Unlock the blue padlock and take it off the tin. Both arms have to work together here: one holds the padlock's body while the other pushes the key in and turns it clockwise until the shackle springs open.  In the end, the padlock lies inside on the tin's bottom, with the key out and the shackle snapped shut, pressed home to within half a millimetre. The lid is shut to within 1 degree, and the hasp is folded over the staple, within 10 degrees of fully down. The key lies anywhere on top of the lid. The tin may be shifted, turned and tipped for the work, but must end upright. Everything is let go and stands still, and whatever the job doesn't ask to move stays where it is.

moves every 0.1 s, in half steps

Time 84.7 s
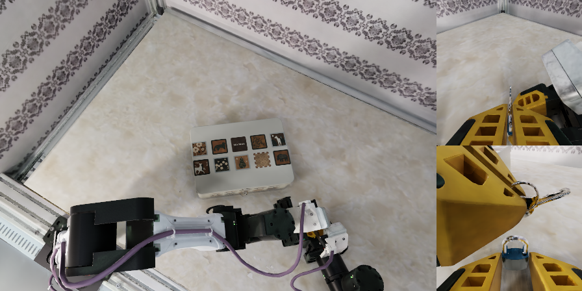C571 R561687269475531592597500526023 L561674268591538517519498402001

R497500489 L527520514
R500500496 L518522513
R499500497 L516524512
L514526511
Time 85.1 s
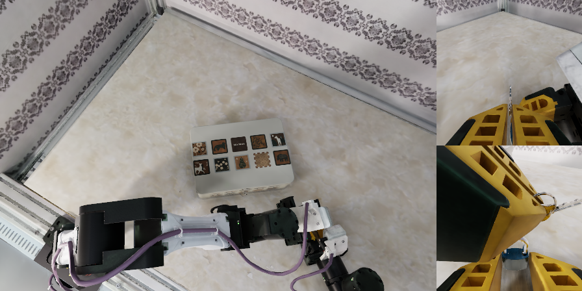C571 R561687268475531592596499527023 L563676268590539517519499402001

L513522510
L513520510
L514518511
L513522510
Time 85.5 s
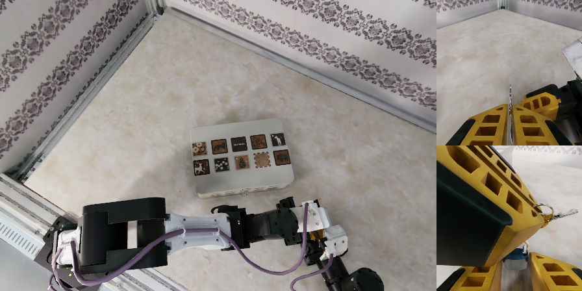C571 R561687268475531592596499527023 L563677268590539517519499402001

L513526510
L510530511
L508534510
L507538511
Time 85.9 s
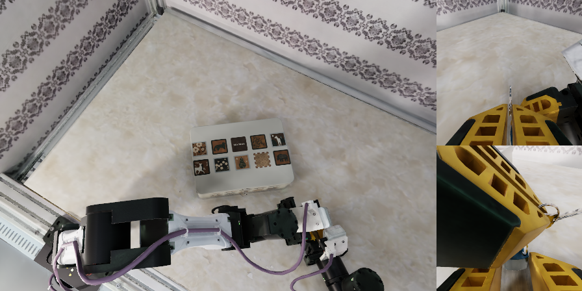C571 R561687268475531592596499526023 L564677268591537517519498402001

L505538510
L505538510503500507499
L503536511502500508499
L503536511502500508499
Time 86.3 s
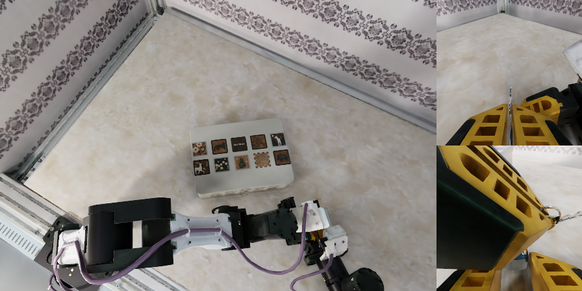C571 R561687268475531592596499526023 L564678268592536517519498402001

L503534511502500508499
L503534511502500508499
L501534510502500508499
L497532505501500510499
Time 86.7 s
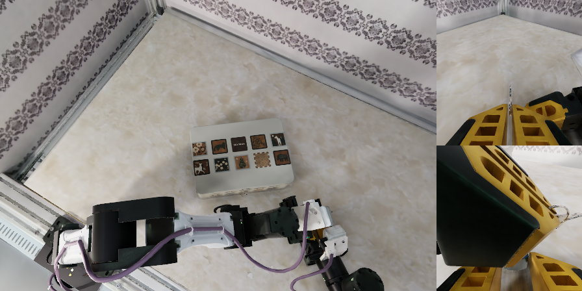C571 R561687268475531592596499526023 L566678269592535518519499402001

L493532503501500510499
L492530502501500510499
L490528501499500509499
L490526501499500509499
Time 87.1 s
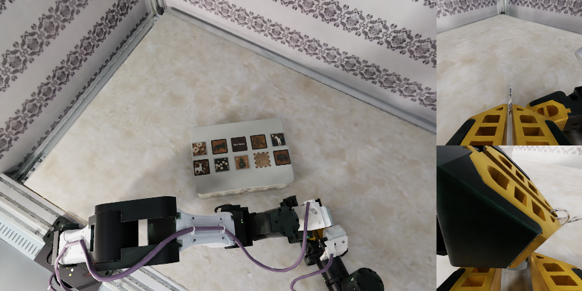C571 R561687268475531592596499526023 L566679269592535517519499402001

L490524501499498509499
L490524501499498509499
L490524501499498509499
L490524501499500509499
L491522499499500509499
L493520500499500506499
L492520502500500507499
L493520500499500506499
L493520500499500506499
L493520500499500506499
L492520502499500506499
L492520502499498506499
L492520502500498507499
L492520502500498507499
L493520500499500506499
L491502499499500506499
L491484499499500506499
L474468496499500506499
L458450492499500506499
L423428483499500506499
L402406476
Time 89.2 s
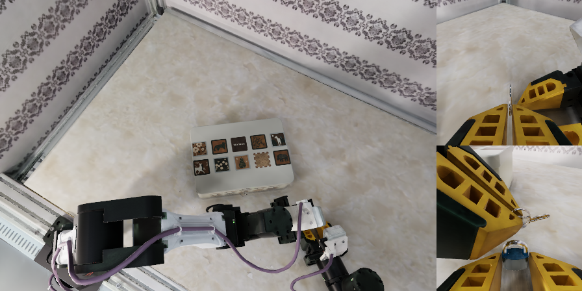C571 R561687268475531592596499527023 L556682268587546517519500402001

L398378471500500493499
L457344478502500471499
L511326486504500455499
L539344494505500451499
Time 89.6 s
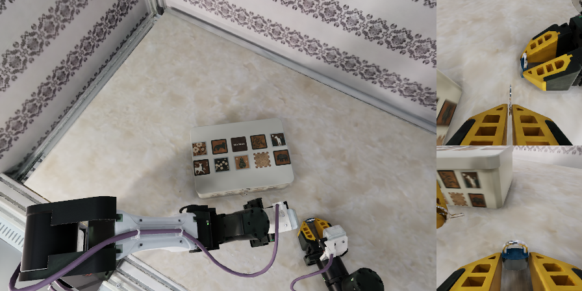C571 R561687268475531592596499527023 L542680267581556517519501402001

L502340485503500457499
L502340485503500457499
L510342485504500455499
L533348488504500453499
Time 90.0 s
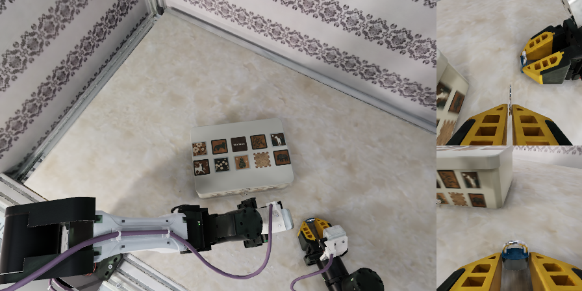C571 R561687268475531592596499527023 L538677267581556517519501402001

L499344483503500457499
L499346483503500457499
L507346485504500455499
L529354487504500453499
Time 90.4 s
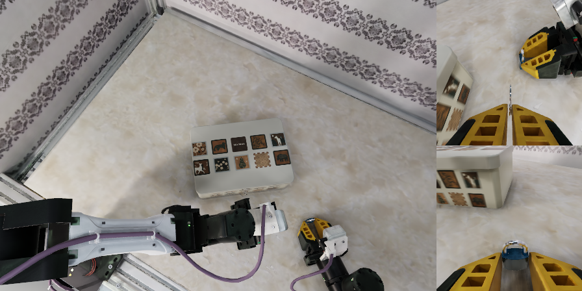C571 R561687268475531592596499527023 L534674266581556516519501402001

L495348485503500457499
L495350485505500458499
L504350486504500455499
L497352486503502457499
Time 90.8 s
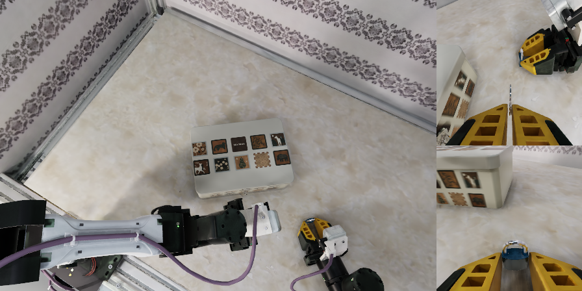C571 R561687268475531592596499527023 L529670265581556516519502402001

L471362486503504464499
L454358488502504466499
L479360489503504462499
L475376487502506466499
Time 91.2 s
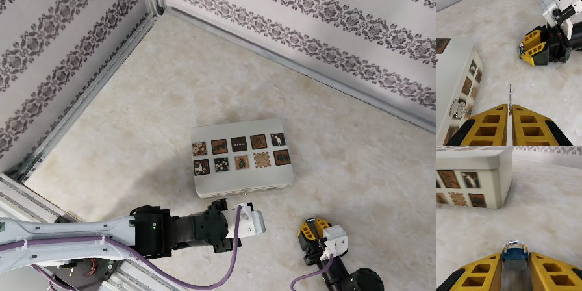C571 R561687268475531592596499527023 L520665264580557516519502402001

L459396491501508475499
L440400493500510477499
L437392496500512477499
L438396494500512477499
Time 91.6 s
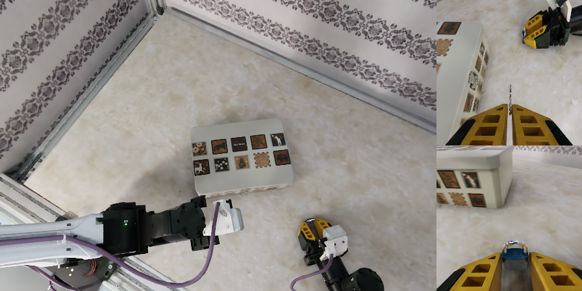C571 R561687268475531592596499527023 L507663265577562515517502401001

L435408490500514481499
L434416489502514482499
L432422488501516484499
L432426488501516484499
